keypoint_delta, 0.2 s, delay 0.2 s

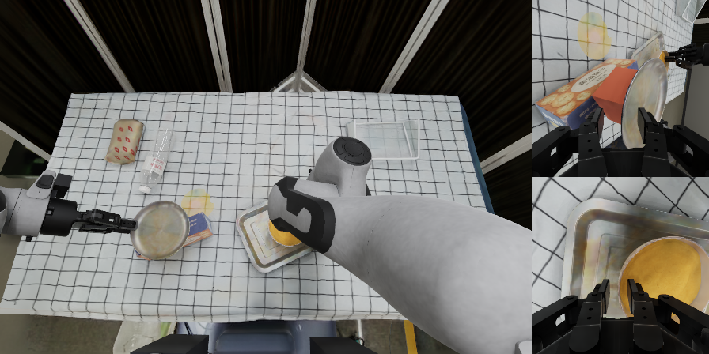R 115 771 201, -12 99 -9, -81 -15 -57, 21. L -320 664 140, 77 64 -1, 64 -77 2, 38. Camera 833, 1 93 37, 100 -1 0

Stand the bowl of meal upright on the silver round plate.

R499499500483497488517503512 L487488500504497500498504500
